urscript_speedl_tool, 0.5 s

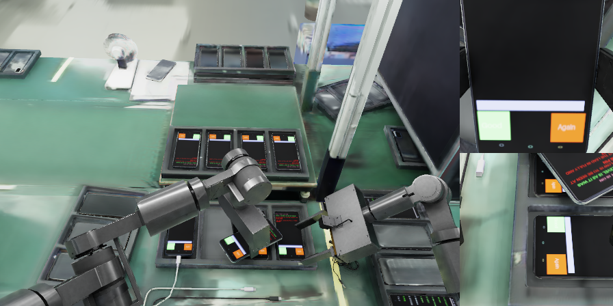R 212 820 504, -71 71 0, 0 -1 100, 94. L 67 851 525, 12 99 4, 51 -3 -86, 74. Camera 914, 2 71 71, 100 -3 0

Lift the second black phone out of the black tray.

speedl(in_tool([0.002, 0.000, -0.001, -0.01, 0.00, 0.01]), a=5) # right
rq_move(1) # right
speedl(in_tool([0.038, 0.072, 0.010, -0.11, 0.09, 0.99]), a=5) # left
rq_move(87) # left
